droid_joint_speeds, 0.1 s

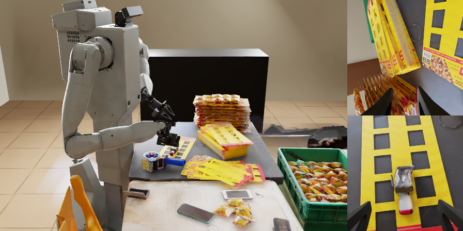R joints 4 -25 41 112 23 -35 56, 322 73 70, 4 67 -74, 100 -5 1, 79. L joints -59 70 -15 -138 -27 51 -21, 249 288 158, 84 2 -54, -54 -2 -84, 29. Camera 943 -1667 922, -31 89 -34, 94 33 0

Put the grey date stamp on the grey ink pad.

[0.01, -0.01, -0.01, 0.00, 0.00, 0.01, 0.00, 0.11, 0.00, 0.00, 0.00, 0.00, 0.00, 0.00, 0.00, 0.66]
